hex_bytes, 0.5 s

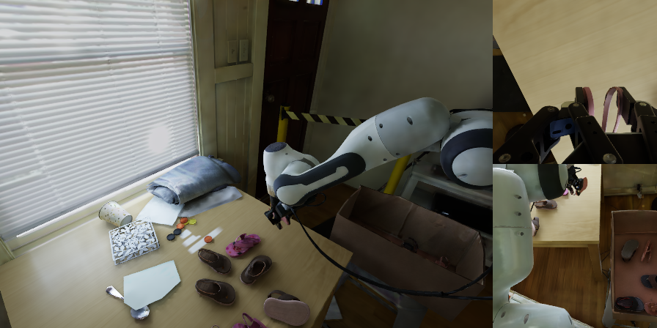R 164 672 670, 19 98 2, -88 18 -44, 39. Camera 754, 2 52 85, 100 -3 0

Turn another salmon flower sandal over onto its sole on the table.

A856E97274F39BF83DFFD
